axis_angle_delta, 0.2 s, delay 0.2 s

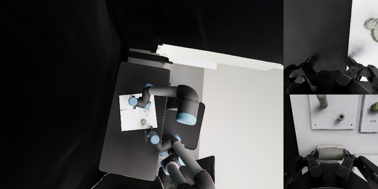R 525 -164 33, 1 -3 -100, -26 97 -3, 64. L 290 120 10, 0 0 -100, 26 -96 0, 85. Camera 434 -82 1293, 2 -14 -99, -99 -16 0

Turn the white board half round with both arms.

right position: 0.2 0.3 -0.1; rotation: 0.23 0.32 0.92 1.0; gripper: 2.4
left position: -0.3 -0.2 0.0; rotation: -0.44 0.08 0.89 0.9
